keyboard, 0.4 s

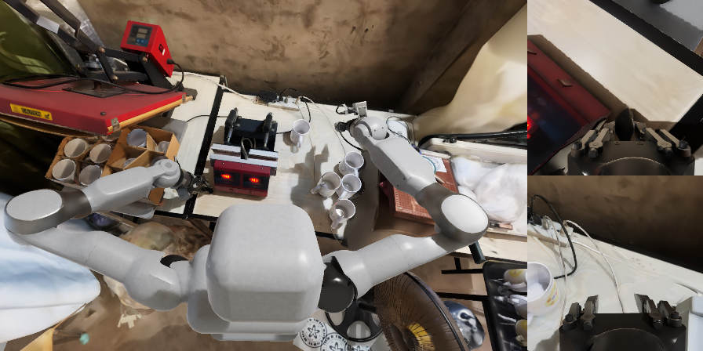R 350 935 624, -1 79 62, 98 -12 18, 50. L -233 1081 370, 32 94 13, -82 34 -46, 26. Camera 1108, 1 93 37, 100 -1 0

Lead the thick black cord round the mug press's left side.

R> x1 L> d3 f5 w15 x26
